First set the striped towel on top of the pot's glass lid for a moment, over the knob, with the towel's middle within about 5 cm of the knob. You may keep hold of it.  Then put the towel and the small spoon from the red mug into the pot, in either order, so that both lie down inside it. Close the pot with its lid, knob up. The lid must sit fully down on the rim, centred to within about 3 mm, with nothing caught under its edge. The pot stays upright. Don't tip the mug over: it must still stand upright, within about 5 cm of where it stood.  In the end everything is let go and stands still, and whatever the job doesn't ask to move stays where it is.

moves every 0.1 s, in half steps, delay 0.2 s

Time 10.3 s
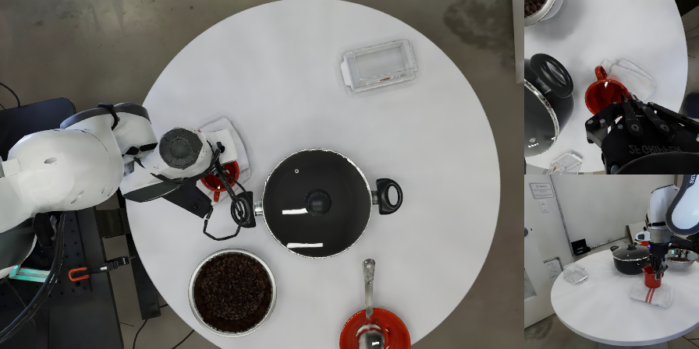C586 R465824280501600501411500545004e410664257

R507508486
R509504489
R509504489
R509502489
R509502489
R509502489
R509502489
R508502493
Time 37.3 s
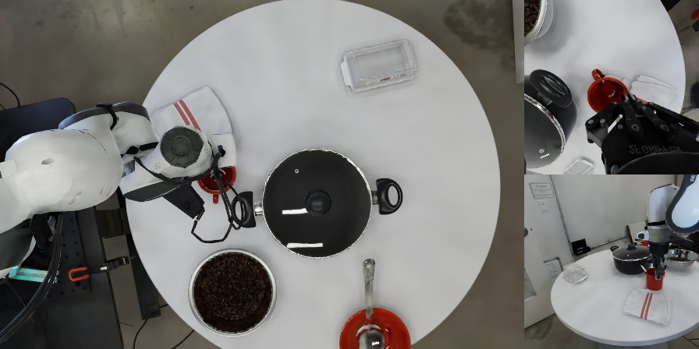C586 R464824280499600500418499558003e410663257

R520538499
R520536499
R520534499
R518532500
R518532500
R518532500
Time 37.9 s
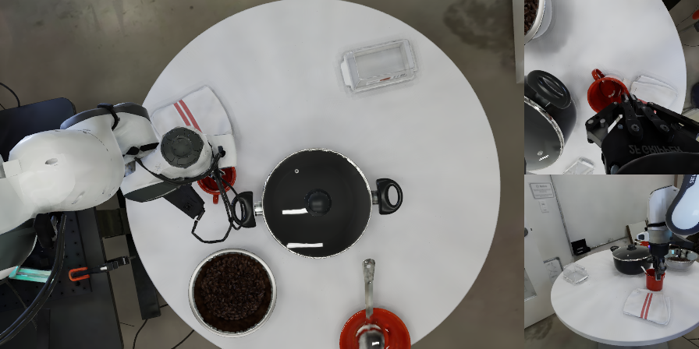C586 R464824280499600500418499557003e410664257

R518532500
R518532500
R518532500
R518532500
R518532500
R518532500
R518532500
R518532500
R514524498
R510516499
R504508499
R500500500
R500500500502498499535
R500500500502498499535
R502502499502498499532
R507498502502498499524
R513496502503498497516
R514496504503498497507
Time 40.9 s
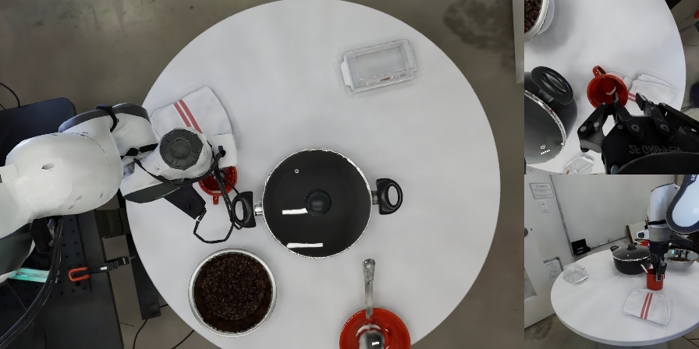C586 R466820281501600502417500556038e408662256

R446448588497526503510
R442474586498526504508
R443494584498528504505
R448502581498530504505
R455502576498528504500
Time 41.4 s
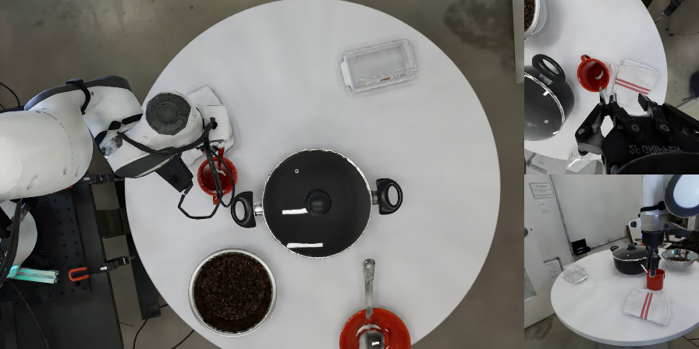C586 R460810298502600502425500566052e399656259

R458506581497530505507
R464510581497530505507
R469514577497530505505
R479518558497524505500
R486532539495522504507
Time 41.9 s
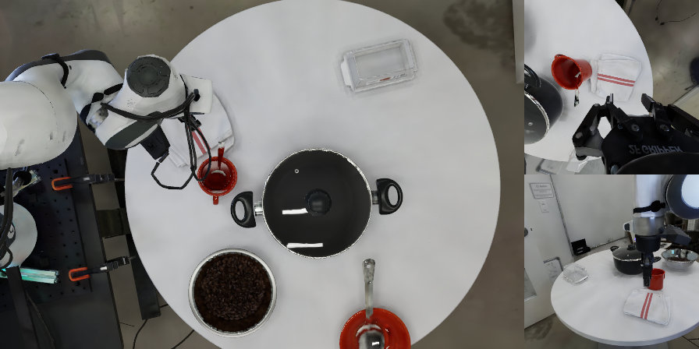C586 R454809311502600502434499575061e396657264

R491542523495522504507
R495548515495520504505
R496548514497518503500
R499544514498516501500
R500540516500516500500
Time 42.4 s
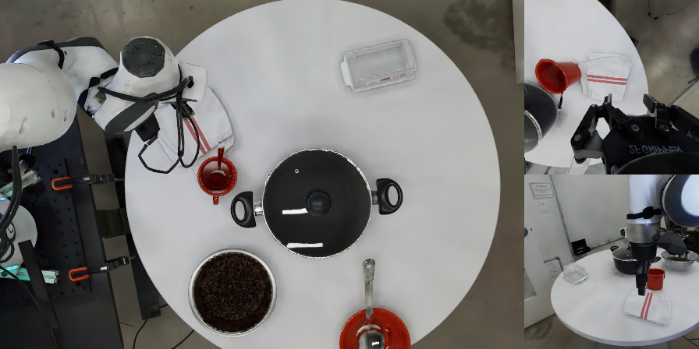C586 R451813316500600501441499580068e397659268

R500536516500516500500
R500534516500514500500
R499534514498514501500
R499530514498512501500
R501524510498510501500
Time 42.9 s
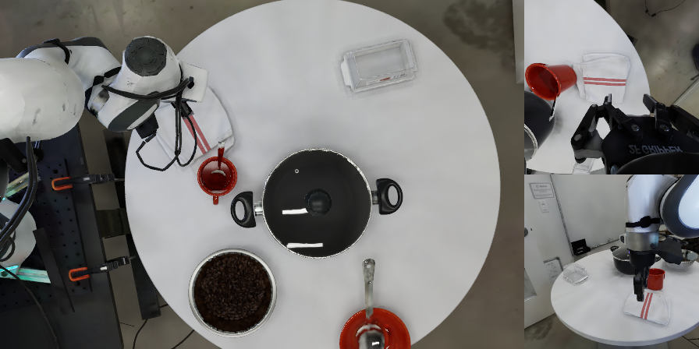C586 R451818318500600501445499583067e400662271

R502520509500510500500
R501516507500508500500
R500514506499508498500
R500514506499508498500
R500514506500506500500
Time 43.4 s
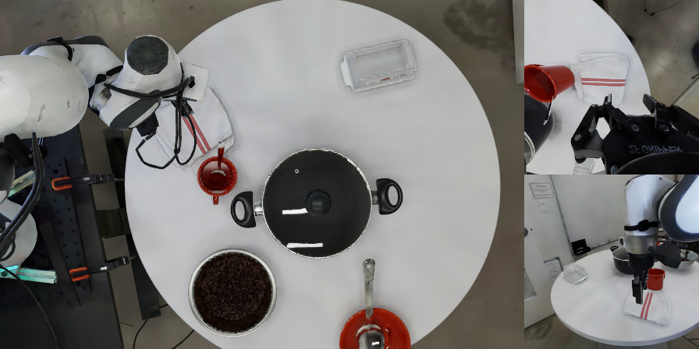C586 R451819319500600501446499584067e401663273

R498510504
R501506502
hold
hold
hold
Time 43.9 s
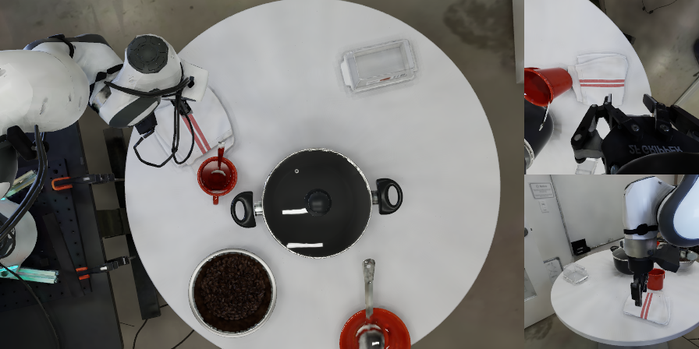C586 R451821319500600501448499586067e401664274

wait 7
R499518498
R497540497
R499566496
R499582496
R503586497
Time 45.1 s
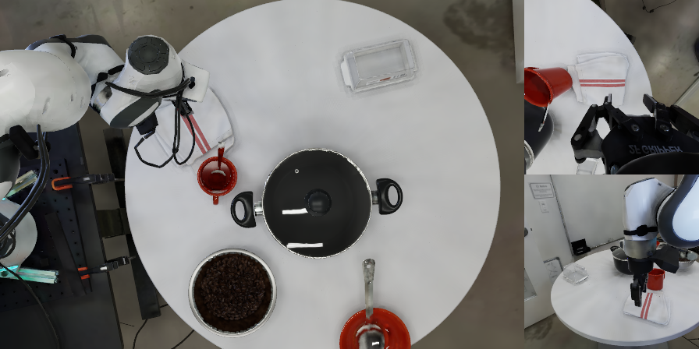C586 R450824319500600501449499586067e403667276

R507566502
R510556502
R513546502
R511542501
R511538501
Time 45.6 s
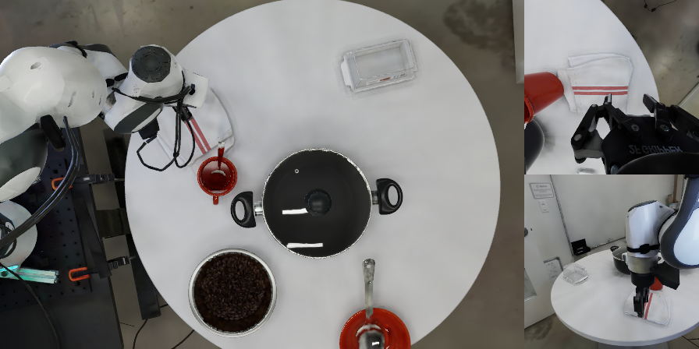C586 R449834318500600501449499586067e407673280

R510536499
R510534499
R509532498
R509532498
R509530498
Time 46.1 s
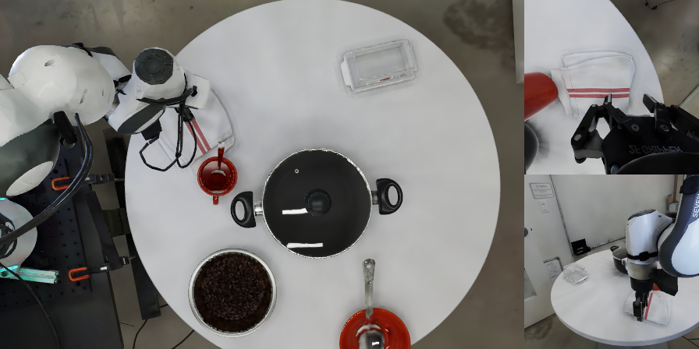C586 R450839319500600501449499586067e409676282

R509524498
R507518499
R507512499499500498460
R507510499499500498460
R506508498499500498460
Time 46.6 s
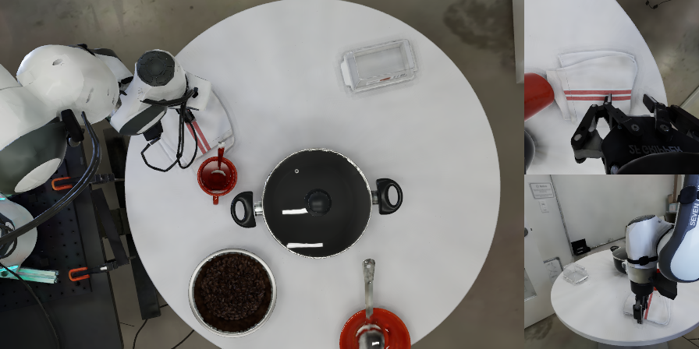C586 R450841319500600501449499586065e411678283

R503510500500500500460
R498510501500500500460
R494512502498498501462
R492518494498500501471
R492520488497500503480
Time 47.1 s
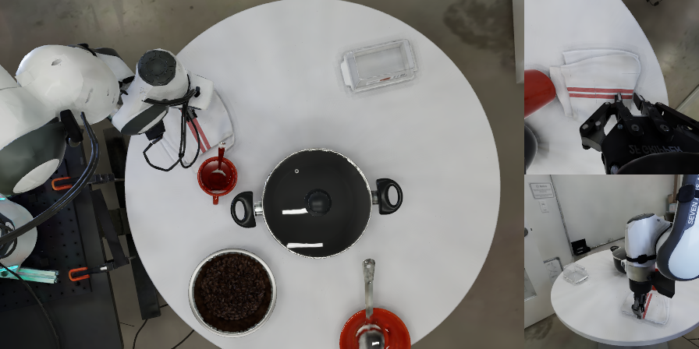C586 R452840320501600502449499586020e410678283

R494520487497500503489
R497518490497500503490
R497514490498500501490
R496512493498500501490
R496512493
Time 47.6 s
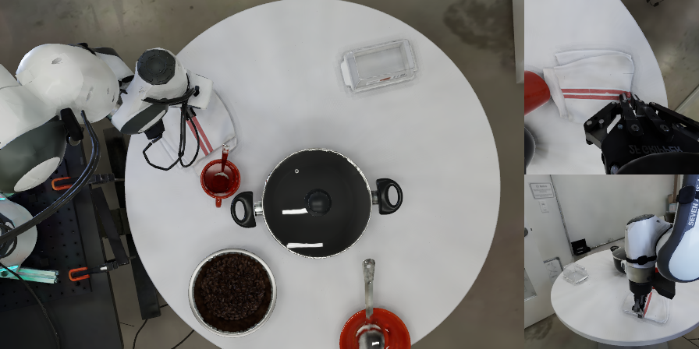C586 R451841319501600501448499586010e410679283

R496512493
R496512493
R496510493
R496510493
R496510493
R496510493
R496510493
R496508493
R496508493
R496508493
R496508493
R498508494
R498508494
R498508494
R498508494
R498508494
R496502501
R492494509
R489490520
R485486531
R480484541
R477484544
R476486539
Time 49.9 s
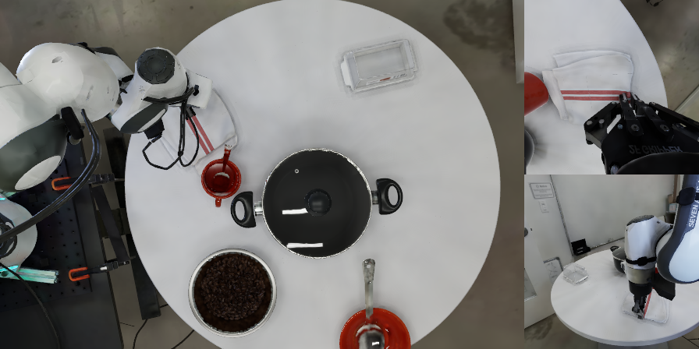C586 R451841321501600502448499586009e410679284

R481488530
R484488524
R485488523
R485488523
R485488526
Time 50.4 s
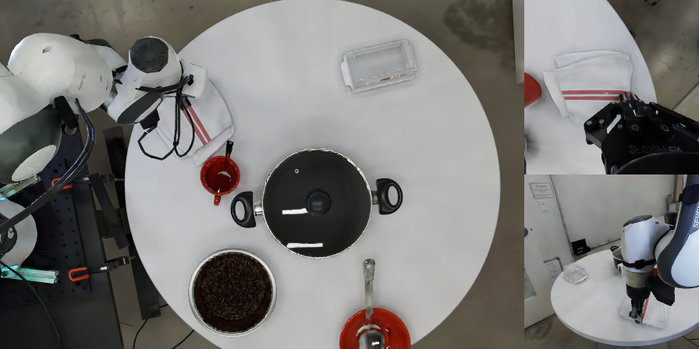C586 R448840326501600502448499585009e408679286

R487490525
R490490519
R492490515
R494490511
R495490510
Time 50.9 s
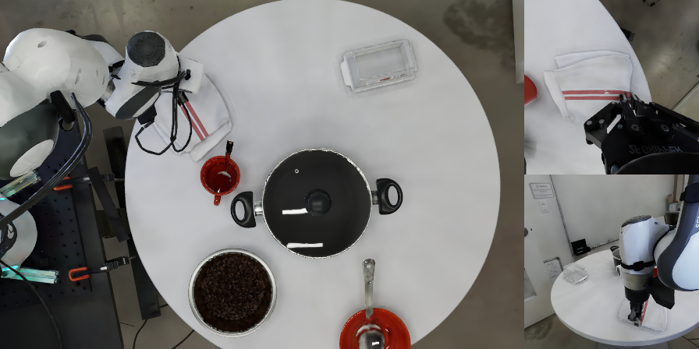C586 R447840328501600502448499585009e407679287

R497490508
R497490508
R497490508
R498490507
R500492503
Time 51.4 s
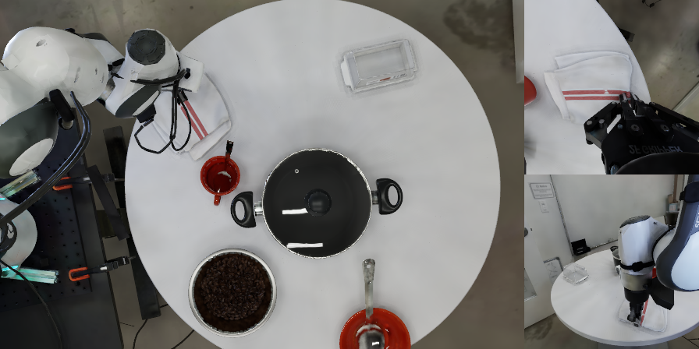C586 R446840329500600501448499586009e407679287

R500492500
R503492497
R503492497
R503494497
R500494497
R499496498
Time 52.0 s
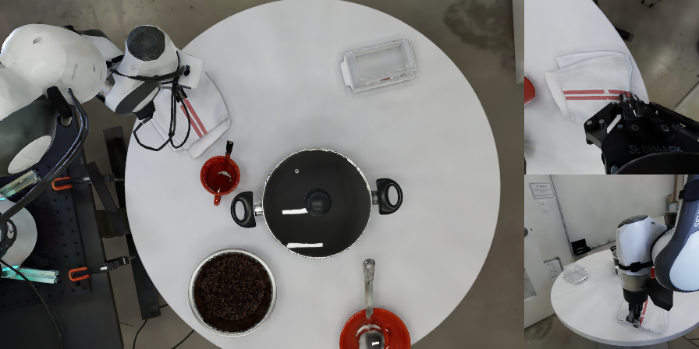C586 R446839329500600500449500586009e406679288

R499496498
R497498497
R497498497
R497500497
R497500497
R497500497
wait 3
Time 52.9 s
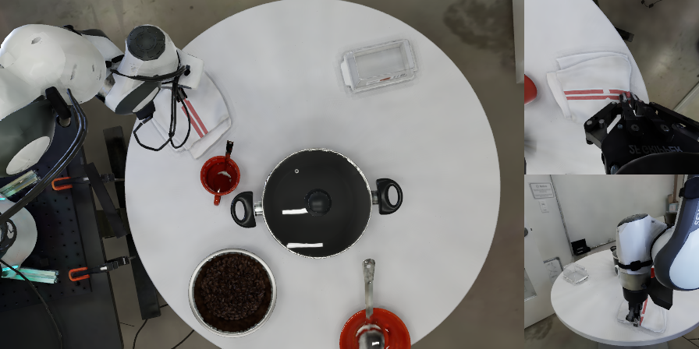C586 R446839329500600500449500586009e406678287

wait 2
R504470499
R507440496
R512402492
R514372485
R514352483
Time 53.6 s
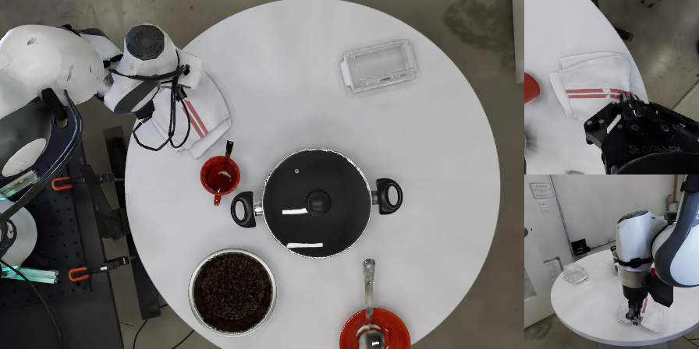C586 R447832329500600501449500586009e403672283

R513346478
R510346478
R510348478
R510352478
R511354480
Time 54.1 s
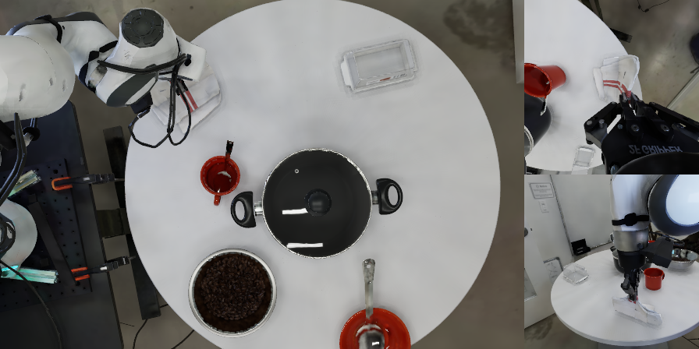C586 R450808328500600501450500586009e394659272

R513354481
R514356483
R515356484
R518356484
R530358482
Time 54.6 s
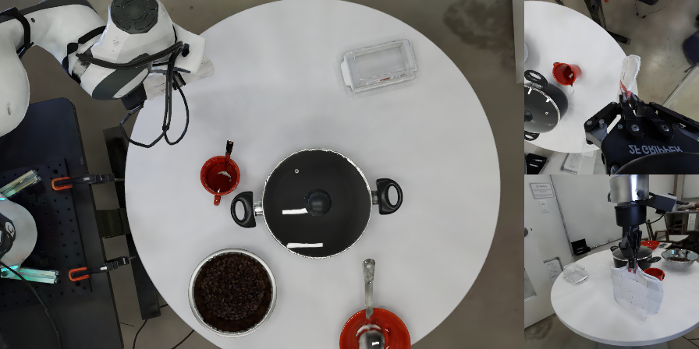C586 R452779324500600500450500586009e381649258

R541360478
R564374461
R582388445
R591420437
R594448438
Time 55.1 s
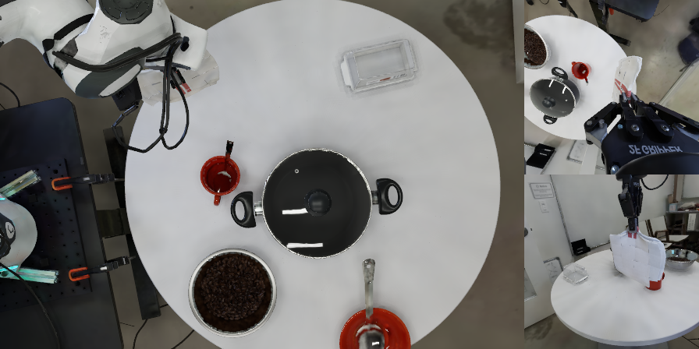C586 R458757318500600501449499586009e373645249

R592470442
R569486464
R571494466
R578500465
R590502454
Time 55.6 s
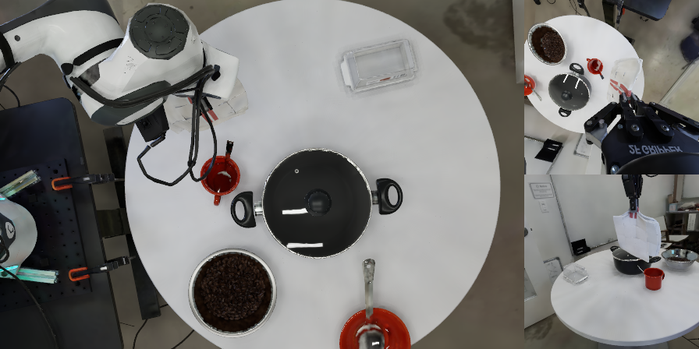C586 R470750305500600501450499586009e373645246

R578504465
R582504461
R585504461
R593502455
R579502466
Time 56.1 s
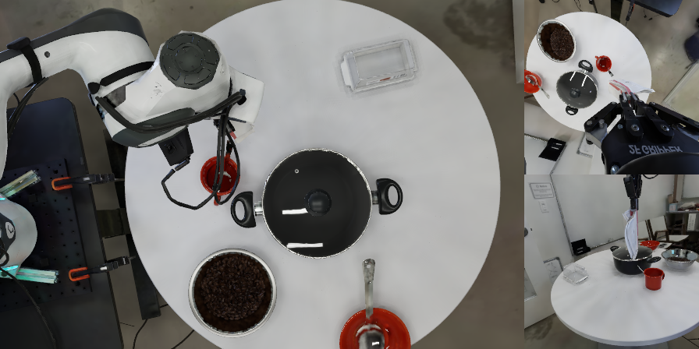C586 R479750296501600501449499586009e377646246

R582502464
R585504461
R594504453
R581504465
R584506462
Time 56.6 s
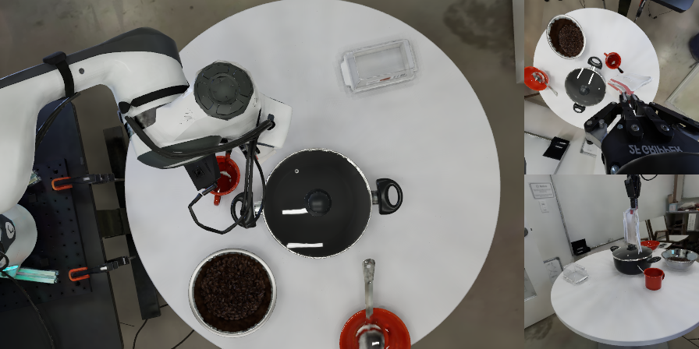C586 R490750287501600501449500586009e382647247

R587506460
R596506452
R581506462
R585506458
R588508458
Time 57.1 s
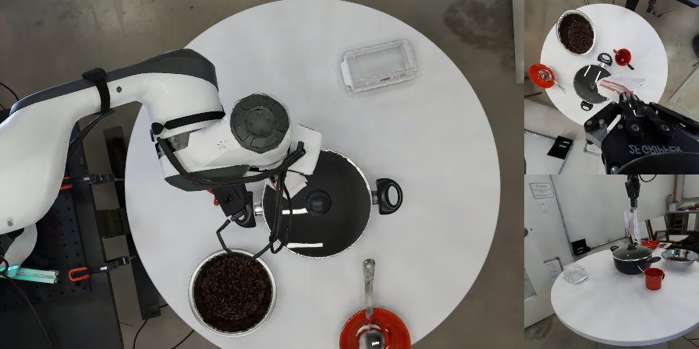C586 R501750277501600501449499586009e389649248

R597506451
R584508462
R585510458
R588510456
R598510448
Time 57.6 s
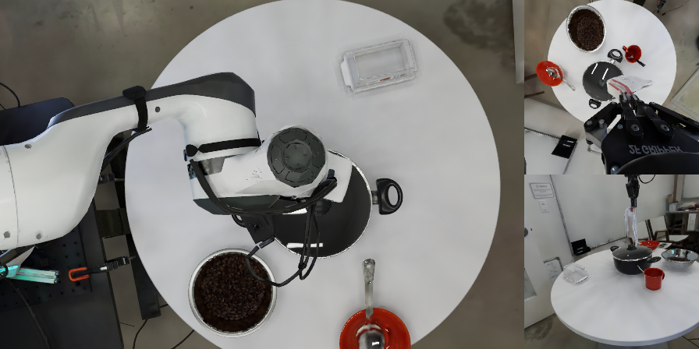C586 R511750268500600501450499586009e396653249

R584508460
R587514457
R591518456
R599520449
R584520460
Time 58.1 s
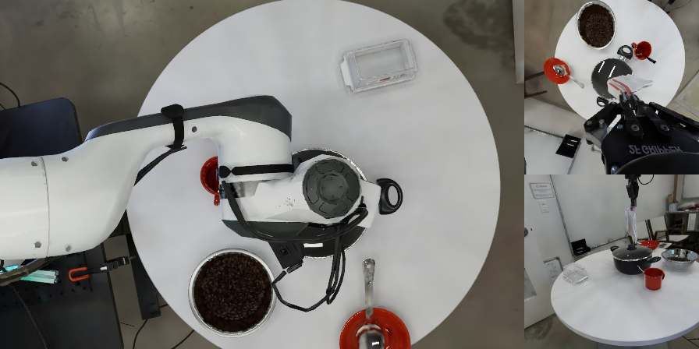C586 R522750258500600501450499586009e405658249

R564548485
R543574510
R532590525
R524598537
R515602545
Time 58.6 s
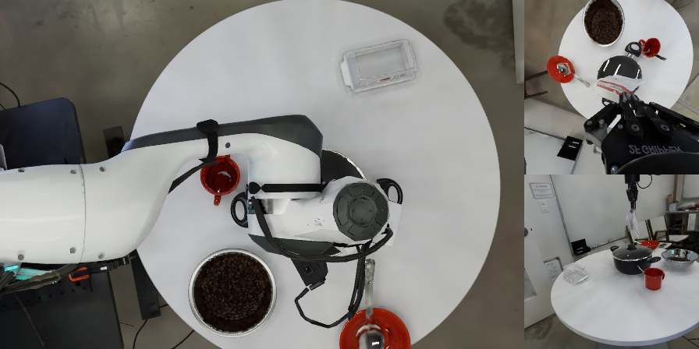C586 R527756255498600501449498586009e411662249

R503602550
R503576540
R499576538
R497580539
R495590544500504494491
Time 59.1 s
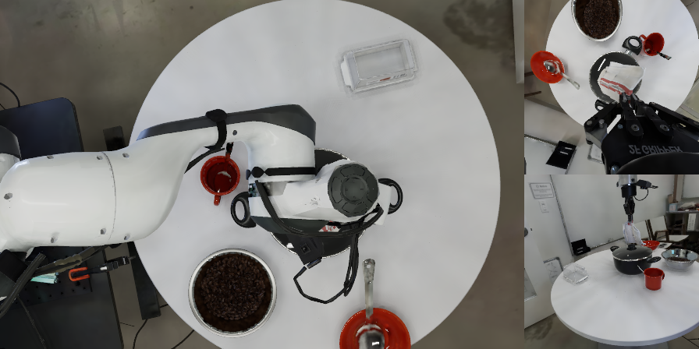C586 R526771261498600501447498585009e414666252

R500576537
R500582537
R499584538
R497590539
R500578534
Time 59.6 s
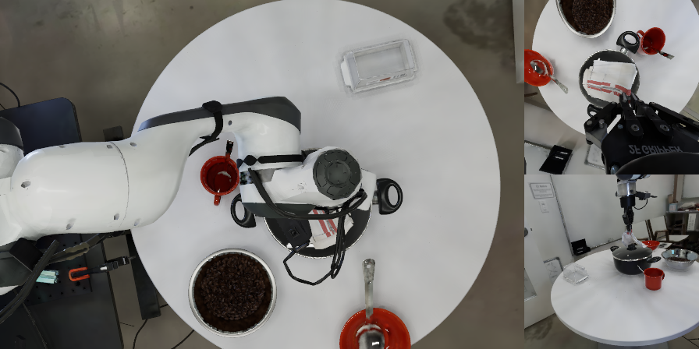C586 R522783267498600501448498585009e415667255

R503572531
R505564527
R508558525
R507554523
R508550522
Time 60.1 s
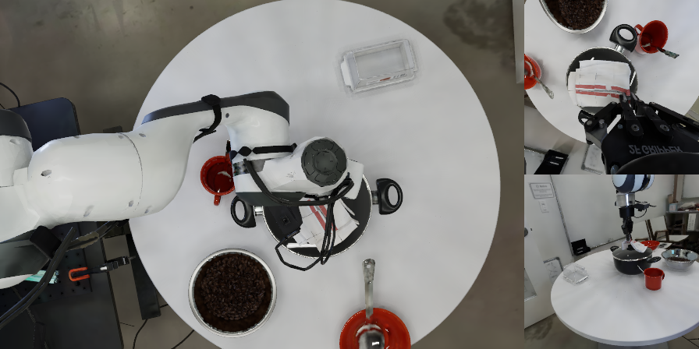C586 R519794272498600501448498585009e417670257

R510544521
R511540519
R512538516
R512538516
R510538518
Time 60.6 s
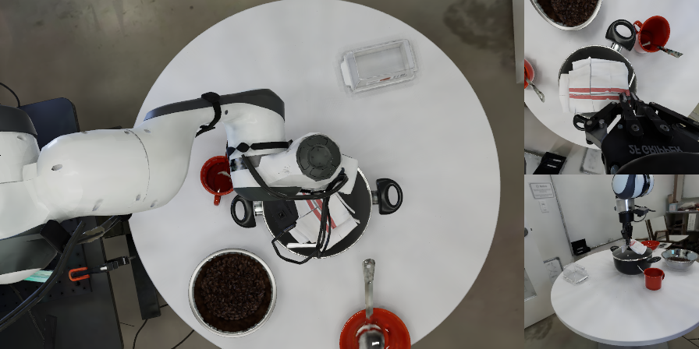C586 R518798274498600501448499585009e418672258

R512534516
R512530514
R513526510
R513524510
R513524510
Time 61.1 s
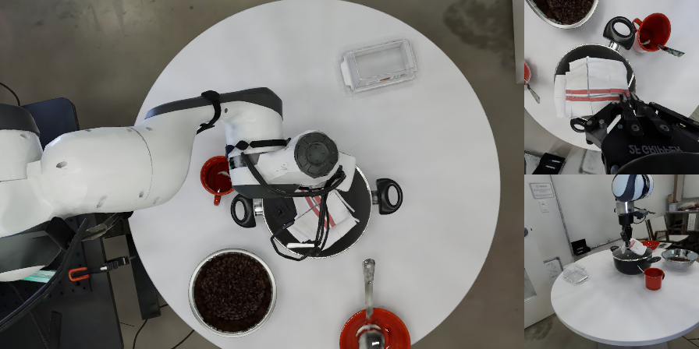C586 R518800275498600501448499585009e419672259

R513524510
R512522508
R510518505
R507510502
R504504499
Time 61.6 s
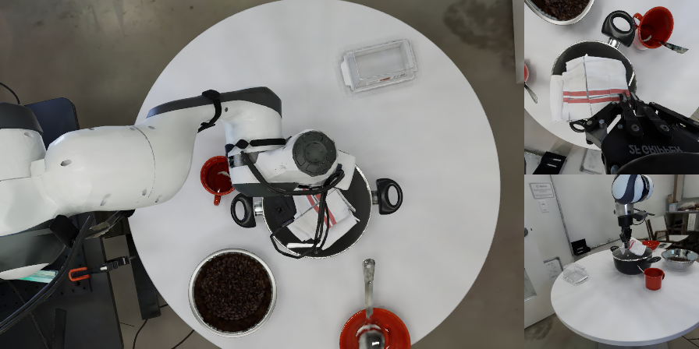C586 R519802276500600501449499586009e420673259

R504502499
R503502497
hold
hold
hold
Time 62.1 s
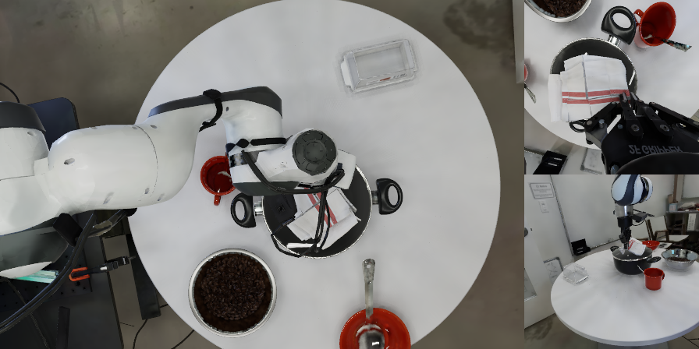C586 R520803277501600501449500586009e420674259

R497500497
R497500497
R497500497
R497500497
R497500497
R499468493
R501434492
R502388487
R504348486
R502318487
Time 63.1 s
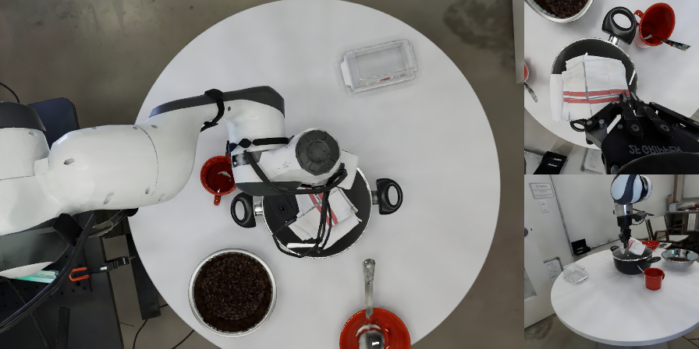C586 R521799276499600501449499586009e419673259

R497354490
R494354490
R486356493
R482342494
R452344515
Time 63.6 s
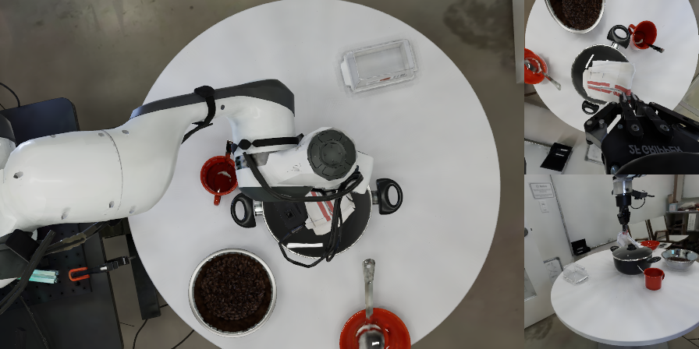C586 R522775274499600502450498586009e412664255

R422352532
R403392547
R389432555
R384464555
R405480537
